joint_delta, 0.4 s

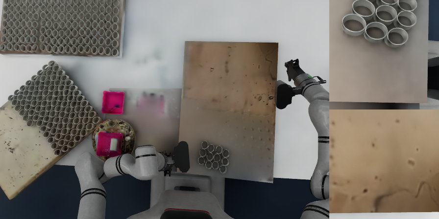R joints 35 89 -91 -50 -130 -49 74, 553 -391 79, 61 1 -79, 78 16 60, 0. L joints -39 -111 120 114 120 112 -175, 134 73 80, -22 -12 -97, -97 -1 22, 0. Camera 317 4 994, 5 11 -99, 2 -99 -11

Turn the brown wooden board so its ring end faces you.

R475476504441502464520541 L499527463522463526502541
